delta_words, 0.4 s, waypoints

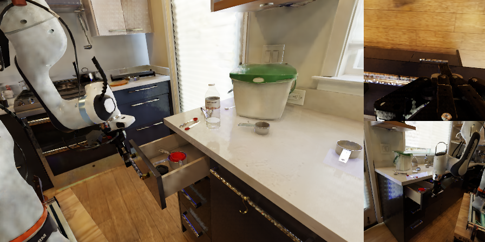R -264 452 606, 15 98 -9, -53 16 83, 0. Camera 372, -3 41 91, 100 8 0

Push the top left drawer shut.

R right 63 down 1 away 46 tipaway 7 tipright 3 open 1
